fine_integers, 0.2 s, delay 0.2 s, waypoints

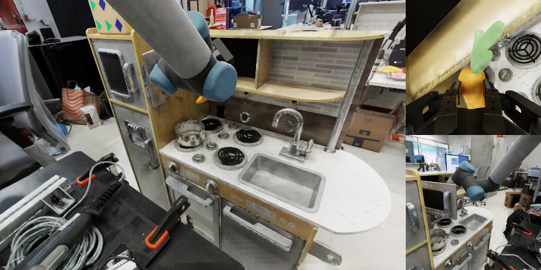R 764 100 319, 61 26 -75, -30 -80 -52, 29. Camera 195 -331 571, 63 55 -54, 63 -78 -5
76395,10037,31910,-25095,6398,-7844,2884

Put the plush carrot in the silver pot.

73538,16733,22910,-27165,-1496,-5214,2
